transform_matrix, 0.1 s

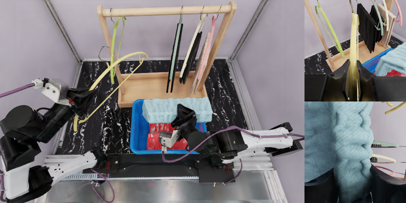R 133 -80 359, 79 56 -25, 28 4 96, 45. L 137 220 508, 84 -55 5, -54 -84 -3, 11. Camera -165 22 957, 50 0 -87, -1 -100 -1
right matrix: -0.549 0.276 0.789 0.133 0.826 0.039 0.562 -0.080 0.124 0.960 -0.250 0.359; gripper: 0.045
left matrix: -0.053 -0.545 0.837 0.137 0.004 -0.838 -0.545 0.220 0.999 -0.025 0.047 0.508; gripper: 0.011

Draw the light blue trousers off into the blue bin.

right matrix: -0.561 0.290 0.775 0.169 0.815 0.027 0.580 -0.070 0.147 0.957 -0.252 0.346; gripper: 0.000
left matrix: -0.080 -0.480 0.874 0.174 0.001 -0.876 -0.481 0.196 0.997 -0.038 0.070 0.515; gripper: 0.000
